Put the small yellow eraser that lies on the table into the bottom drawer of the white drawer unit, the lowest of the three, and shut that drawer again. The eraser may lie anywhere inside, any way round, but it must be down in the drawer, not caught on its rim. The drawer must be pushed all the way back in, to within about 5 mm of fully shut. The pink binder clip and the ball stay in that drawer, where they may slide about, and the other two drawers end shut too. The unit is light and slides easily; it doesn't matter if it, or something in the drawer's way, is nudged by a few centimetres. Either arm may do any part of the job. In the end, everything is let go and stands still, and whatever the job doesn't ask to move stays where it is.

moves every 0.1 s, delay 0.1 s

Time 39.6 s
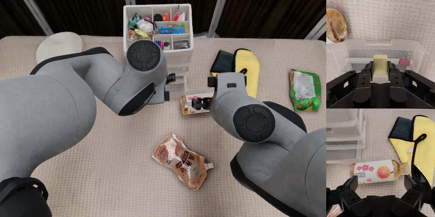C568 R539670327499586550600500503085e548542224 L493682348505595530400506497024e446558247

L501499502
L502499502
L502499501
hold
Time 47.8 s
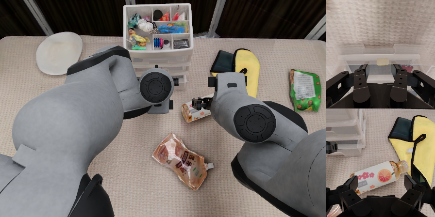C568 R539670327499586550600500503085e548542224 L495690354500587550400501497041e459565249

L497508502
L497508500
L497508498
L497508498
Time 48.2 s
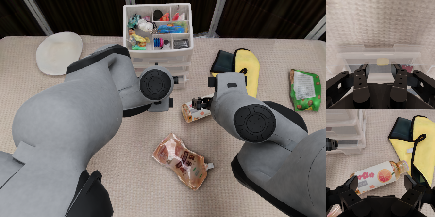C568 R539670327499586550600500503085e549542224 L495690356500587550400501497041e459566250

L497508498
L497508498
L497508498
L497508497
L497508497
L497508497
L497508497
L497508497
R501502500498506504500 L498505496
R501504500497513508500 L498501495
R503505498496518511500 L499497494
R505505496495520511500 L499494493
R505505494494520511500 L499488491
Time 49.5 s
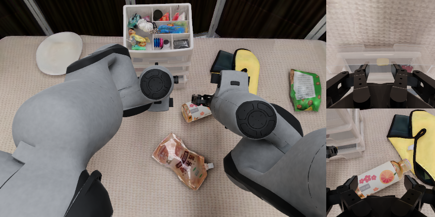C568 R539672328497587549599511488085e551542225 L495690356500587550400501497041e458566250

R504504494494521511500 L499483490
R504503493494521511500 L499475489
R504503493494521511500 L497468488
R503503493494521511500 L495462485
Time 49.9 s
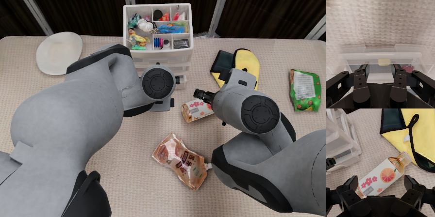C568 R540674328495589546591523467085e554543226 L496690355499587549400501498041e458564249

R503504493493521511500 L492457483
R503504493493521511500 L490461475
R502505494493522512500 L490468468
R501506494493522512500 L490475462
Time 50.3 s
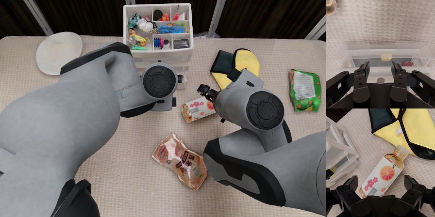C568 R541674328493590544579532448085e557543226 L497684352500587549400501498041e456561246

R500507494493522513500 L491479459
R499508495492522513500 L492489465
R499509495492522513500 L492496473
R499511496493520512500 L492502483
